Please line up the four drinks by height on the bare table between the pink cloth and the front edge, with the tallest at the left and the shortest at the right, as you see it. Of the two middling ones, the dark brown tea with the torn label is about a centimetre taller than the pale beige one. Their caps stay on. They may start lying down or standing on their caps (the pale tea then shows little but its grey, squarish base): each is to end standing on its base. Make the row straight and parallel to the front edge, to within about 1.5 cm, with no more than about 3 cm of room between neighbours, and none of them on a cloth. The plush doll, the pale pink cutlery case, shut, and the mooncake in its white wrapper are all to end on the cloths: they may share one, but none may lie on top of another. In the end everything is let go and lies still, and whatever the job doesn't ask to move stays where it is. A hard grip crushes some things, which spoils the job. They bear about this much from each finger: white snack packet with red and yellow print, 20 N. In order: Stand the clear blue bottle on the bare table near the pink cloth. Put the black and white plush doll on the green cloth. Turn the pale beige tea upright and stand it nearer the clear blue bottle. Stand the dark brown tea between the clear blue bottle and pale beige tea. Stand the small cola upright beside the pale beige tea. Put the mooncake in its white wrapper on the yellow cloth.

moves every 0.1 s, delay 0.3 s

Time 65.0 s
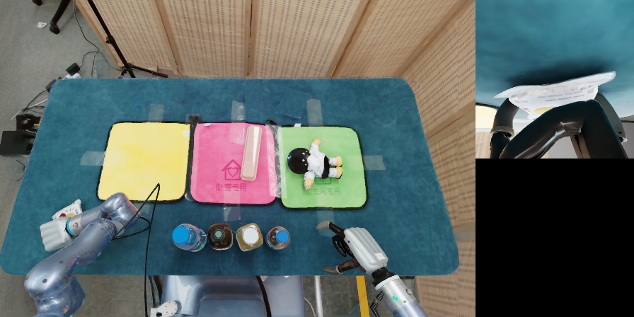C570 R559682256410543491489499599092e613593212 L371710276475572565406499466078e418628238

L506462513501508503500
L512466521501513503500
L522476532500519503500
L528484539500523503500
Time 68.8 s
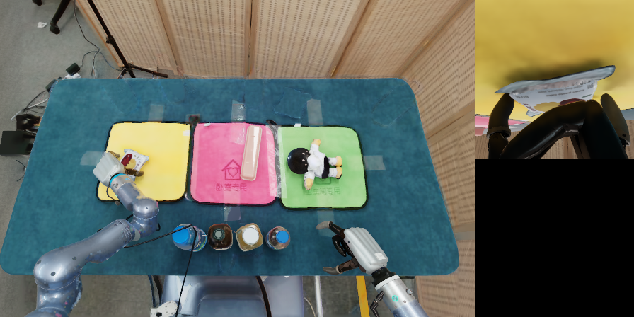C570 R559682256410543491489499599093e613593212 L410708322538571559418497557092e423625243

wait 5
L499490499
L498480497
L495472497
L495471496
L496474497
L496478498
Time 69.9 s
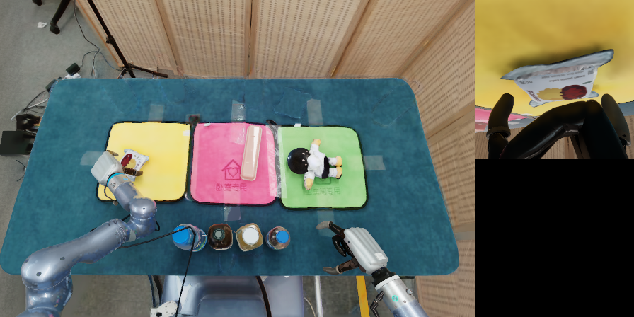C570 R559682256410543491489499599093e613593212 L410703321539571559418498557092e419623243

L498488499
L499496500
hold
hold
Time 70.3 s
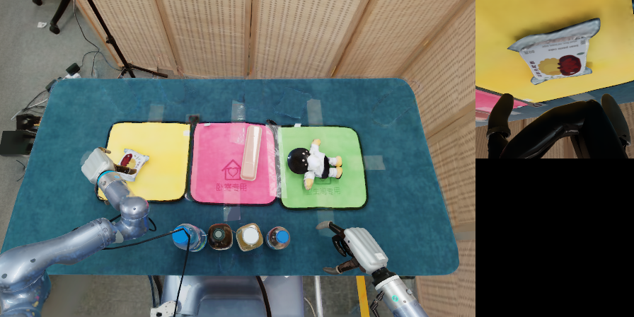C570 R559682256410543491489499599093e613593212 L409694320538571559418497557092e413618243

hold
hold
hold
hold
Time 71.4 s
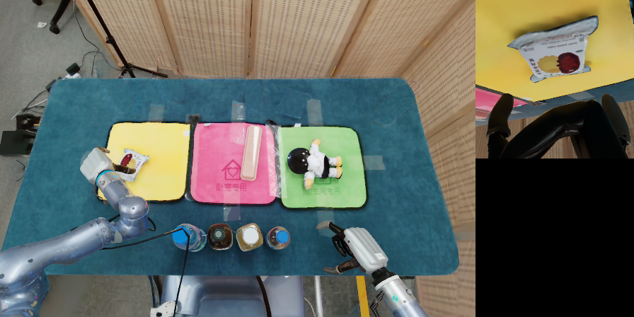C570 R559682256410543491489499599093e613593212 L409694320538571559418497557092e412617243

done
